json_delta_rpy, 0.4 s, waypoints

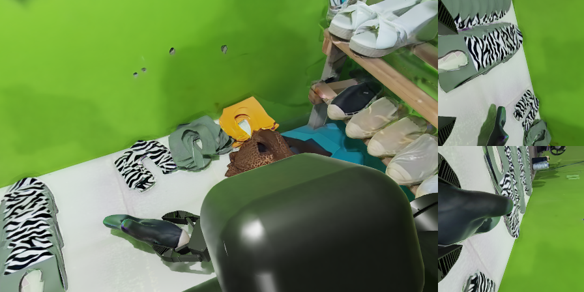R 352 107 63, 59 78 -22, 80 -61 0, 68. L 264 428 225, 74 -34 -58, -41 -91 2, 94. Camera -21 105 805, 59 -25 -77, -39 -92 0

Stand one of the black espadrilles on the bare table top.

{"right": {"position": {"x": -12.5, "y": 42.1, "z": -41.7}, "rotation": {"roll": -0.4, "pitch": 0.4, "yaw": 7.1}, "grip": 0.34}}
